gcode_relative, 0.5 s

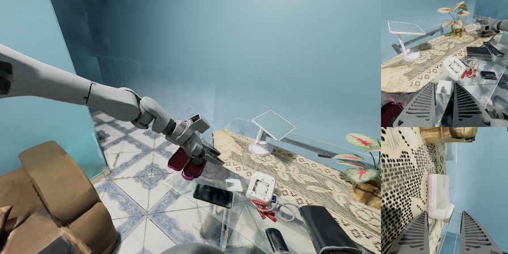R 109 -855 58, 44 -85 -30, 19 -24 95, 78. L 353 -96 189, 13 -75 -65, -99 -12 -6, 44. Base. Camera -119 24 604, 87 -1 -50, -1 -100 1

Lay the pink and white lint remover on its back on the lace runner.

T1 G91 G1 X-21.6 Y45.5 Z77.4 A-0.2 B-0.6 C0.0 S79.5
T2 G91 G1 X0.0 Y0.0 Z0.0 A0.0 B0.0 C0.0 S45.4
